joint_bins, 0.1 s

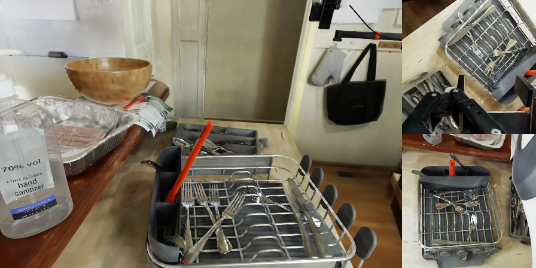R joints -1 -27 -6 -127 11 99 8, 409 -1 451, 1 24 -97, 28 93 24, 65. Camera 405 600 472, 35 -82 -45, -92 -40 3

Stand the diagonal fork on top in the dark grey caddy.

128 135 131 122 138 139 146 71
